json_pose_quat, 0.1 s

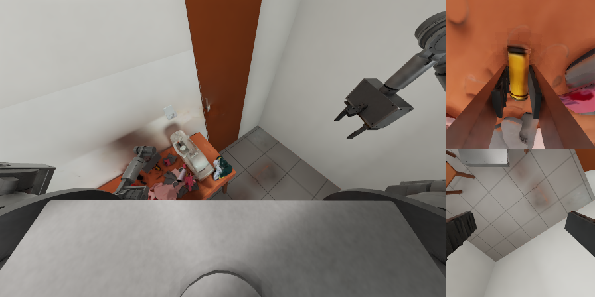R 427 -526 633, -1 -1 -100, 100 0 -1, 96. L 493 565 28, 0 0 -100, 89 -46 0, 18. Base. Camera 62 -1 1038, 53 0 -85, 0 -100 0
{"right": {"position": [0.427, -0.526, 0.633], "rotation": [0.002, -0.705, -0.709, 0.007], "gripper": 0.096}, "left": {"position": [0.493, 0.565, 0.028], "rotation": [0.000, -0.853, -0.522, 0.001], "gripper": 0.018}, "base": [0.000, 0.000, 0.000]}

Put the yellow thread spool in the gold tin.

{"left": {"position": [0.486, 0.567, 0.066], "rotation": [-0.001, -0.856, -0.516, -0.001], "gripper": 0.011}, "base": [0.000, 0.000, -0.001]}
